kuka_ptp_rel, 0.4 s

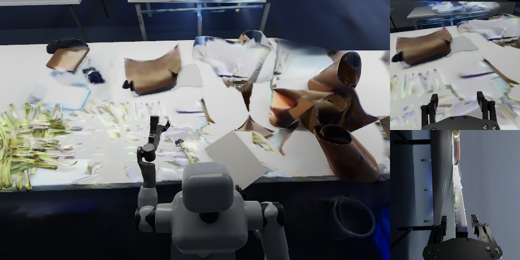R joints -49 12 5 -92 -95 -20 -50, 241 -203 8, 91 41 0, 0 0 100, 45. L joints -11 12 -2 -115 -13 53 -6, 572 231 245, 95 -14 -29, -15 -99 0, 72. Camera -177 43 1282, 55 -1 -83, -2 -100 -1

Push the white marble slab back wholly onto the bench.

R: PTP_REL {A1 -5.27, A2 1.65, A3 1.67, A4 1.63, A5 0.05, A6 -0.10, A7 -7.15}
R: GRIP(45.7)
